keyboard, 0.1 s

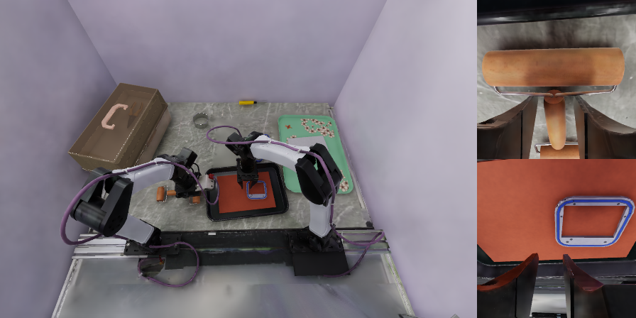R 51 801 343, -1 100 -2, 100 1 2, 30. L -200 843 328, 22 98 0, 9 -2 -100, 39. Camera 862, 2 86 50, 100 -2 0

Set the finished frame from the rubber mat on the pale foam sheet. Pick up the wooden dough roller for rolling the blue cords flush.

R> x1 L> x1
